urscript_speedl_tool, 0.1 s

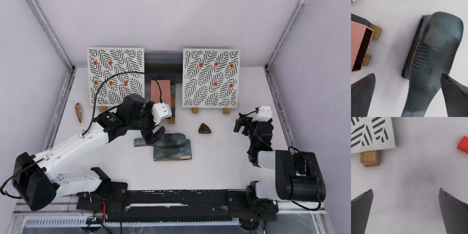R 337 851 492, 6 29 95, 99 8 -9, 81. L -66 755 403, 70 64 32, 37 6 -93, 81. Camera 928, 0 86 52, 100 0 0

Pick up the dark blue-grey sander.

speedl(in_tool([0.000, 0.000, 0.000, 0.00, 0.00, 0.00]), a=5) # right
rq_move(0) # right
speedl(in_tool([0.013, 0.042, 0.058, -0.35, -0.11, 0.14]), a=5) # left
rq_move(0) # left
